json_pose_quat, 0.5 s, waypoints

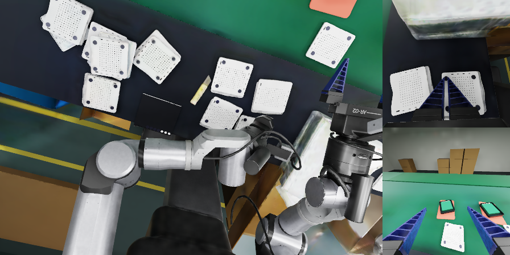R 538 -216 231, 95 15 -27, 16 -99 0, 103. L 261 -167 30, 0 -58 -82, -100 0 0, 10. Camera 544 185 767, -43 -15 -89, 32 -95 0
{"right": {"position": [0.538, -0.216, 0.231], "rotation": [0.048, -0.793, -0.065, -0.604], "gripper": 0.103}, "left": {"position": [0.261, -0.167, 0.030], "rotation": [0.214, 0.674, -0.675, 0.214], "gripper": 0.010}}

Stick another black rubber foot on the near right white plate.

{"left": {"position": [0.261, -0.164, 0.020], "rotation": [0.213, 0.674, -0.675, 0.213], "gripper": 0.002}}
